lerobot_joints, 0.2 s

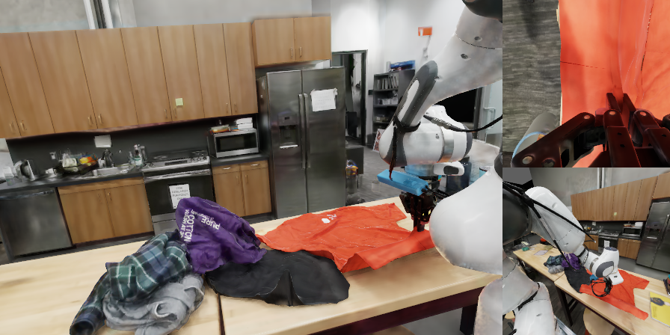R joints -28 -14 1 -156 -2 145 63, 355 -181 162, 0 -1 -100, 100 1 0, 9. Camera -212 437 576, 94 -23 -26, -26 -96 -10
{"j1.pos": -28.1, "j2.pos": -13.7, "j3.pos": 1.1, "j4.pos": -156.0, "j5.pos": -1.5, "j6.pos": 144.7, "j7.pos": 63.0, "grip.pos": 10}

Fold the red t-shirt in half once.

{"j1.pos": -26.8, "j2.pos": -12.0, "j3.pos": 3.2, "j4.pos": -143.4, "j5.pos": -0.5, "j6.pos": 132.8, "j7.pos": 66.1, "grip.pos": 0}
